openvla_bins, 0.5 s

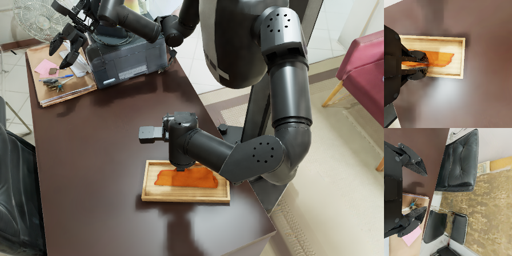R -532 -248 1174, -65 75 16, -61 -63 47, 92. L -41 139 1076, -5 62 79, -2 -79 62, 9. Camera 978, -1 -61 -79

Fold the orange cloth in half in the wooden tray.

128 128 128 128 128 128 255 128 123 122 128 128 128 144
